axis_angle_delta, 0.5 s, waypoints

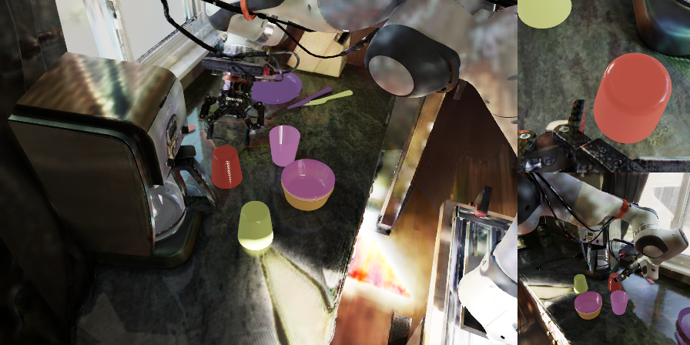R 634 -62 90, -12 67 -73, 98 17 0, 88. Camera 279 547 684, 29 -65 -70, -91 -41 0

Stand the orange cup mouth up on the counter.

position: -0.8 3.3 -3.7; rotation: -0.44 -0.44 0.78 0.2
